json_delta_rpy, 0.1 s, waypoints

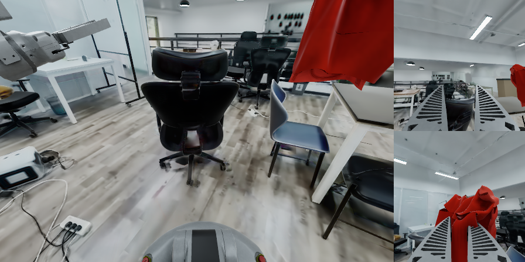R 275 -378 1246, 90 32 28, 36 -93 -7, 37. L 391 282 1194, 71 -65 27, -67 -74 1, 69. Base. Head 0 33. Camera -120 23 1179, 84 0 -54, -1 -100 -1

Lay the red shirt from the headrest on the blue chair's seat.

{"right": {"position": {"x": 0.6, "y": -18.2, "z": -6.9}, "rotation": {"roll": 0.0, "pitch": 0.1, "yaw": -2.8}, "grip": 0.00}, "left": {"position": {"x": 6.3, "y": 10.2, "z": -7.8}, "rotation": {"roll": 0.1, "pitch": -0.3, "yaw": -0.2}, "grip": 0.52}}
